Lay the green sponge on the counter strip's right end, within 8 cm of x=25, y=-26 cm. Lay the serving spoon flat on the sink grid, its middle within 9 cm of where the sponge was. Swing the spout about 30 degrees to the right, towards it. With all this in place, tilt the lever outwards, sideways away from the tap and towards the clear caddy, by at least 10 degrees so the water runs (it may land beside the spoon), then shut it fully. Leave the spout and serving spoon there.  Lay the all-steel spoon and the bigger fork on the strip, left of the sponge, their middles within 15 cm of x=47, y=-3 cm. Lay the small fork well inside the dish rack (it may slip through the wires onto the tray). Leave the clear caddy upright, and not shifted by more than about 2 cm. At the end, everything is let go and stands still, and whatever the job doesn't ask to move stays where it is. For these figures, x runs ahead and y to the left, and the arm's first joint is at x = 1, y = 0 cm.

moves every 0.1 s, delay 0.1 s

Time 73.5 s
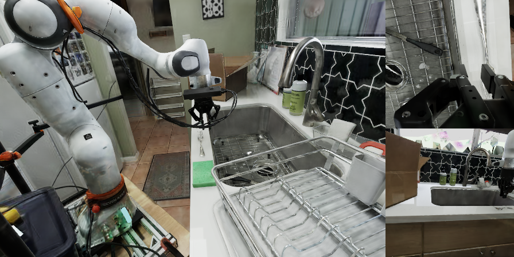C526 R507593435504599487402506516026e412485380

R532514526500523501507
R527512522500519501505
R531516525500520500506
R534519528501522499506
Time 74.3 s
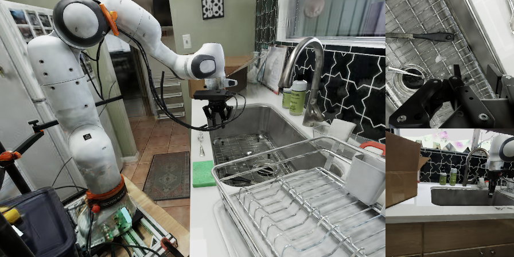C526 R521599447501599490414506551042e428487392

R530522525501520499505
R532525527501522499505
R527520523501518500500
R529524524501520500506
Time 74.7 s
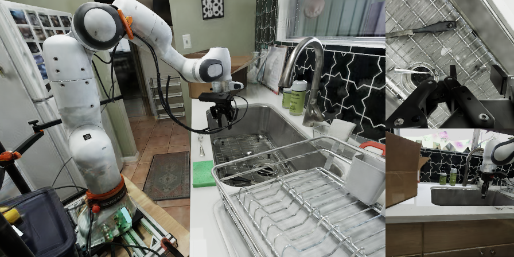C526 R527604452501600491423507564049e434490397

R531526526501522500506
R526522522501519500505
R529525524501520500505
R531528525501522500505
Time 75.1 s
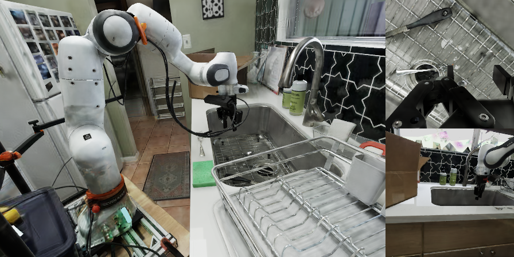C526 R535610458501600494438505578056e443495403

R527523521501518500500
R529527522501520500500
R532529524501522500500
R527524520500519500500
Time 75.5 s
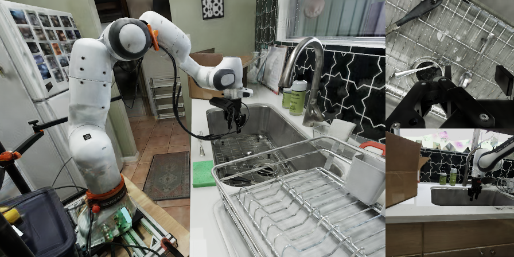C526 R541616464500600496453503588060e449500407

R529528522500520500500
R530531524500522500500
R525526521500518500500
R527530522500519499500
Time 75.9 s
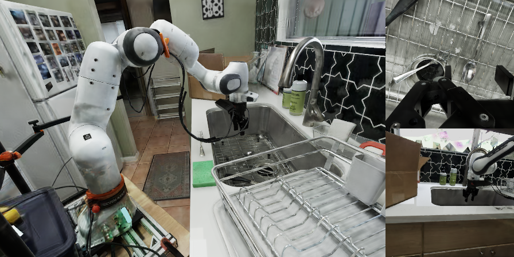C526 R548622469500600499471501596060e456506412

R528533524500522499500
R523528520499518500500
R522531520499514500500
R520531518498511500500
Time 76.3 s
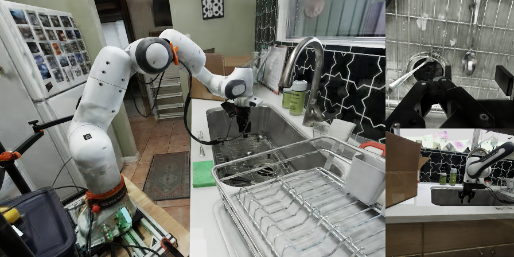C526 R554629474500600501488499599060e461513416

R519530517498509500500
R517528515498508500500
R512521512498506500500
R508519509498504500500
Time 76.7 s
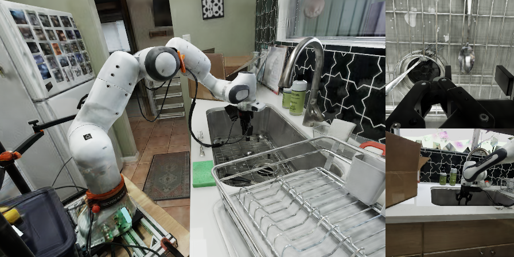C526 R558635477499600502495498600060e466520419

R505517507497503500500
R504517506497503500500
R503517505497502500500
R503517505498502499500
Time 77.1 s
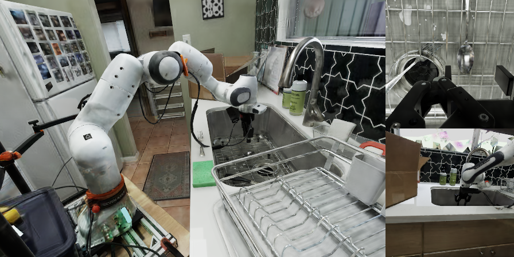C526 R560639478499600502496498600060e467523420

R503517505498502499500
R503517504498502499500
R502515504497502500500
R501512504497502500500
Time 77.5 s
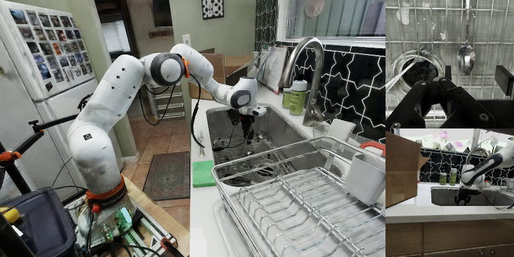C526 R560642478500600502497498600060e468525421

R502509504497502500500
R501508504498502500500
R501507504498502500500
R500507503497502500500
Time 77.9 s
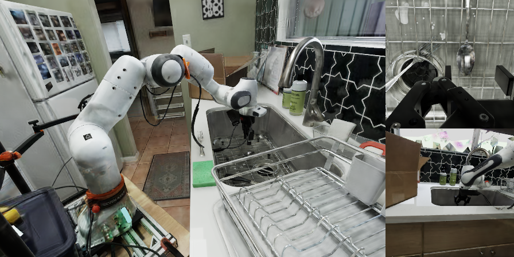C526 R560642479500600502497498600060e468526421

R500507503
R499505502
R499503500
hold
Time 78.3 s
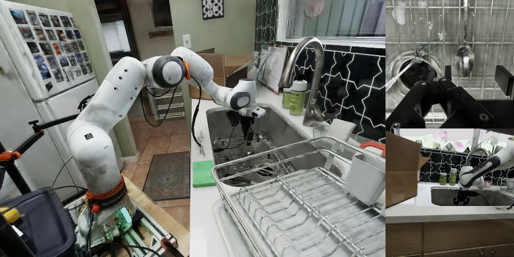C526 R561644480500600500498500600060e468527423

R500498497
R500498498
R499498499
hold
